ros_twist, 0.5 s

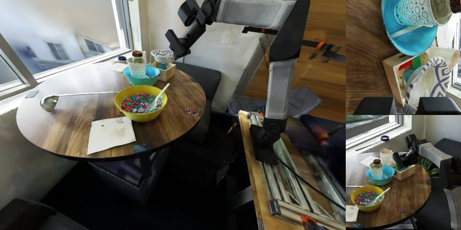R 498 -196 119, 60 -12 -79, 75 -23 61, 7. Camera 310 423 295, 19 -72 -67, -94 -34 10

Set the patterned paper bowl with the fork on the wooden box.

twist: {linear: {x: 0.028, y: -0.008, z: -0.033}, angular: {x: -0.01, y: -0.01, z: 0.01}}
gripper: {position: 0.004}
